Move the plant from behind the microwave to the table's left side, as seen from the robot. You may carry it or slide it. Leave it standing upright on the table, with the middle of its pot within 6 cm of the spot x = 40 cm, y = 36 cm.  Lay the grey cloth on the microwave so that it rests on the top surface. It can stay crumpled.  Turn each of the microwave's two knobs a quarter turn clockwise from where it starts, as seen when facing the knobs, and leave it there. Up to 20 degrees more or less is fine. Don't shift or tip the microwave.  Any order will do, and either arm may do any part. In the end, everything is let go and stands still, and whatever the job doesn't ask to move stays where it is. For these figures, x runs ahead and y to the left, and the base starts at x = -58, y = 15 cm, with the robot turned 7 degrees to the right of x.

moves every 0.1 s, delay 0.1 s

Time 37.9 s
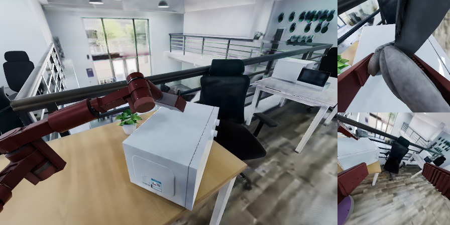C531 R621509281500540592589459519092e685541216 L510582398541564565585500447055e400570322 E500530

B510496493
B505498496
hold
hold
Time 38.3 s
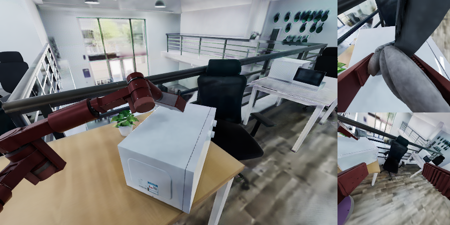C530 R625510287497540591588459522092e691543225 L510584401539564566586500450055e403571322 E501531

hold
E615549
E615549
E574521
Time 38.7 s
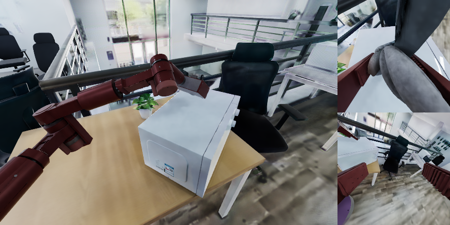C536 R628508269512540591591459507092e683541196 L534582400549564559577500436055e415570339 E510536

E520502
hold
hold
L500507500
L500515500
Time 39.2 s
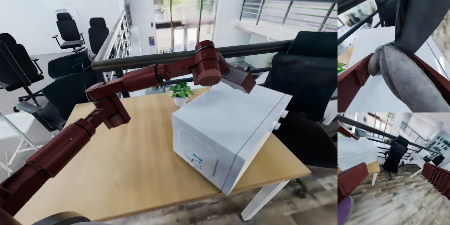C538 R628507239534540585589459483092e663540154 L570581389562564544558500419055e440569361 E523540

L500522500
L500526500
L500523500
L500517500
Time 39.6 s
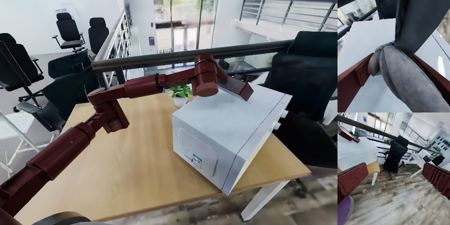C538 R628507239534540585589459483092e663540154 L571590389562565544558500419055e439574361 E523540

L500508499500500500538
L500502499500500500538
L500500500500500500527
hold
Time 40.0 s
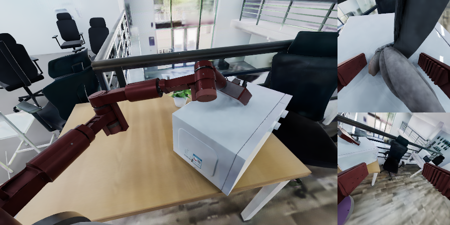C538 R628507239534540585589459483092e663540154 L571593389562565544558500419092e438576361 E523540

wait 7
L495490496
L489481493
L481465488
L475454484
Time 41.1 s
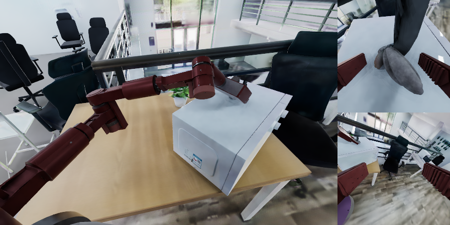C538 R628507239534540585589459483092e663540154 L567588387562565544558500418092e436574362 E523540

L462457497501499499500
L451466512502499498500
L446484530503498497500
L446498540503498497500
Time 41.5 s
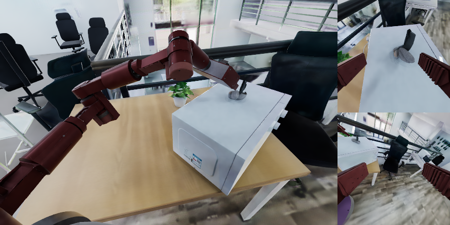C538 R628507239534540585589459483092e663540154 L551572388563562546559500419092e424569365 E523540

L445505544502498497500
L445504544502498497500
L445504544502497497500
L445504544502497497500
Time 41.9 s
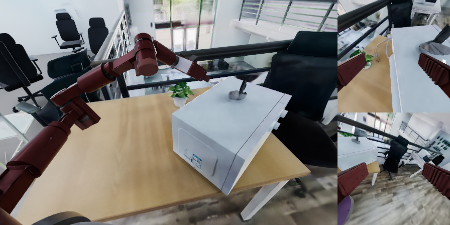C538 R628507239534540585589459483092e663540154 L528573406564558550561501421092e402576364 E523540

L445505544502498497500
L446506543502498497500
L447513543502497496500
L448521542502497496500
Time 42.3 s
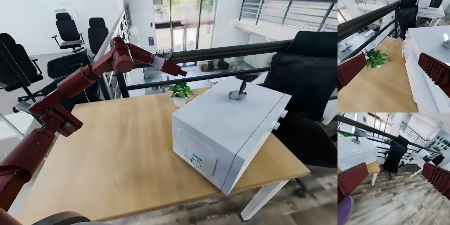C538 R628507239534540585589459483092e663540154 L506575423566553554563501422092e382583359 E523540

L454537536502498497500
L461548531502498497500
L472560522502498497500
L481565515502498497500
